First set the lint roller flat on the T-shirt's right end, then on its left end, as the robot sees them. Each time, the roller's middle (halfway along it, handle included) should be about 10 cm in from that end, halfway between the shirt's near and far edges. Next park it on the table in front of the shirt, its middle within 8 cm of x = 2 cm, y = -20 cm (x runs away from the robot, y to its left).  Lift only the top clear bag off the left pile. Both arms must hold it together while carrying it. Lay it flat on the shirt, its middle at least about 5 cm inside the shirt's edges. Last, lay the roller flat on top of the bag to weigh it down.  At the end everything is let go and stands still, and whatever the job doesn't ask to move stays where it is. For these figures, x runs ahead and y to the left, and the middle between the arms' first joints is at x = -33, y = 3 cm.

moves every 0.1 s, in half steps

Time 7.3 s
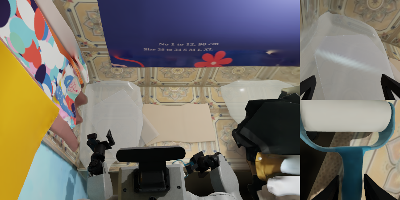C560 R561836335459590514461469587030e603785221 L435802370496533594595471514090e465794214

R500500500500500500466
R500500500500500500473
R500500500500500500473
R500500500500500500473
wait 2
R500488502
R502476502
R507448518500508500490
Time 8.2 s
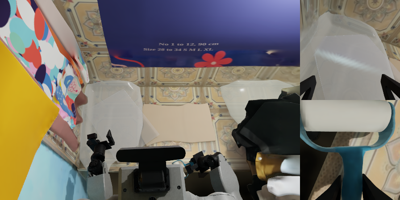C560 R561834335459590513462470588027e602786222 L435802370496533594595471514090e465794214

R508422536502516500490
R521428573504530500490
R520448593504538502490
R529476617502550502490e478538581
R536488632502558500490e474538593
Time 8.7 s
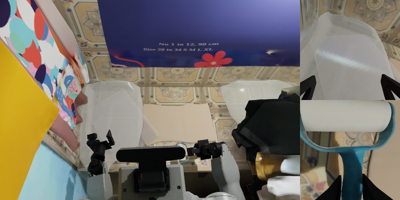C560 R567823354465590525492471595027e598792235 L435802370496533594595471514090e465794214

R545494648504564498490
R541496654504566500490
R531508650504564502490
R533516650504564502490e437530619
R532528632502556502490e439520605
